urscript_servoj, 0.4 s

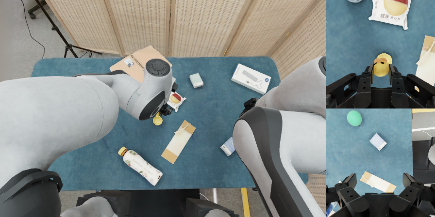R joints 0 -41 1 -154 0 113 46, 329 -244 308, 1 -1 -100, -100 0 -1, 85. L joints -11 8 -14 -139 5 146 -51, 442 43 108, -1 2 -100, -39 -92 -1, 26. Camera 160 3 840, 38 2 -93, 10 -100 2
servoj([0.0048, -0.7205, 0.0170, -2.6863, 0.0054, 1.9741, 0.7999]) # right
rq_move(0) # right
servoj([-0.1883, 0.1478, -0.2451, -2.4221, 0.0847, 2.5464, -0.8927]) # left
rq_move(178) # left

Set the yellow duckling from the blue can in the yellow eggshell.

servoj([-0.1936, 0.1469, -0.2485, -2.4773, 0.0771, 2.6190, -0.9080]) # left
rq_move(255) # left
